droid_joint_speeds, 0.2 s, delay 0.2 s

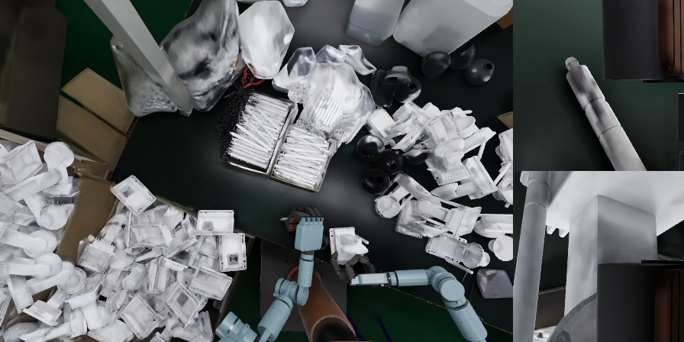R joints 99 -91 59 83 80 -68 28, 268 -78 41, 86 9 -51, -1 -98 -19, 69, tips -73 -65 114, -93 -149 119, -65 -153 116, -14 -81 61, 5 -92 53. L joints -90 -107 -56 36 -31 60 -108, 402 99 11, 18 50 -85, 94 17 30, 22, tips -72 84 99, -72 114 108, -49 124 107, -12 82 61, 8 92 54. Camera 499 264 1082, 7 0 -100, 1 -100 0

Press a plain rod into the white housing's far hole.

[0.00, 0.00, 0.00, 0.00, 0.00, 0.00, 0.00, 0.54, 0.000, 0.000, 0.000, 0.000, 0.000, 0.000, 0.000, 0.000, 0.000, 0.000, 0.000, 0.000, 0.000, 0.000, 0.000, -0.02, -0.01, -0.02, -0.05, 0.02, 0.02, -0.03, 0.84, 0.006, -0.001, -0.002, 0.000, 0.000, 0.000, 0.000, 0.000, 0.000, 0.000, 0.000, 0.000, 0.000, 0.000, 0.000]
